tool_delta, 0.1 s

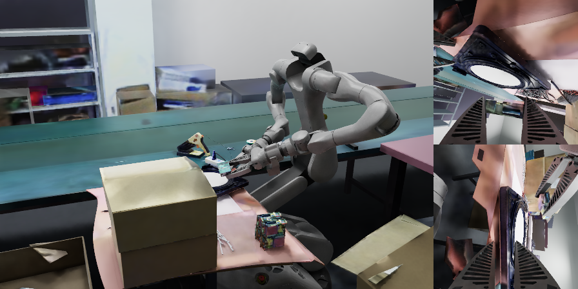R 75 790 1792, -68 34 -65, -25 -94 -24, 38. L 55 714 1637, -89 42 16, -6 24 -97, 78. Camera 822, 0 34 94, 100 0 0

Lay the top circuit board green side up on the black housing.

R500500500500500500502 L498474537508492521460
